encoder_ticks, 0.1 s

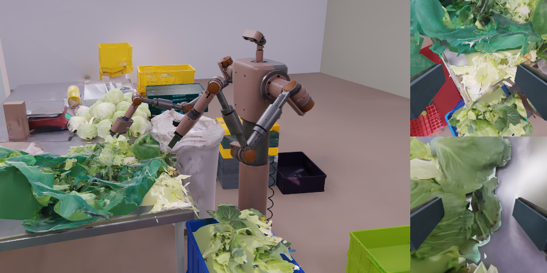R joints 152 -92 -84 -44 -15 72 42, 772 -357 61, 54 -16 -83, -63 -73 -27, 77. L joints -135 -79 97 -113 -37 120 5, 577 367 287, 47 -33 -82, -58 -81 0, 78. Camera 942 1740 825, -32 -88 -34, -94 34 0
3778,1002,1094,1551,1883,2866,2526,77,509,1147,3155,765,1625,3408,2104,78

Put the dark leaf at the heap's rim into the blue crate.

3776,1002,1093,1560,1882,2857,2529,78,509,1147,3155,765,1625,3408,2104,78
